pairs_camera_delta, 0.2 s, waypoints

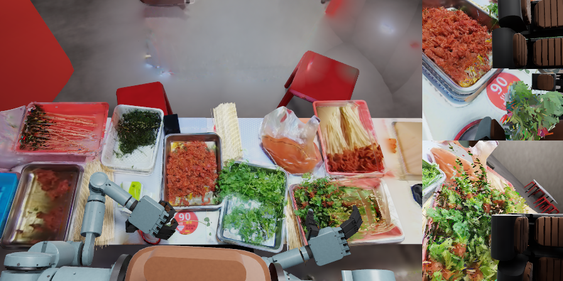R 400 261 1042, 4 -41 91, -100 -2 3, 124, tips -77 -50 122, -115 -189 105, -91 -202 100, -14 -82 62, 6 -92 53. L -185 306 1138, 16 0 99, 96 23 -16, 51, tips -72 74 108, -82 138 115, -56 143 112, -12 82 61, 8 92 54. Camera 1273, 1 -45 -89

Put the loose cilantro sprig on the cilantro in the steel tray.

R: grip=+2 thumb thumb_x=+0 thumb_y=+0 thumb_z=+0 index index_x=+0 index_y=+0 index_z=+0 middle middle_x=+0 middle_y=+0 middle_z=+0 | L: position x=+20 y=-6 z=+1 rotation rx=+0.4 ry=+1.3 rz=-2.9 grip=-2 thumb thumb_x=-1 thumb_y=+0 thumb_z=+0 middle middle_x=+0 middle_y=+0 middle_z=+0 ring ring_x=+0 ring_y=+0 ring_z=+0 little little_x=+0 little_y=+0 little_z=-1
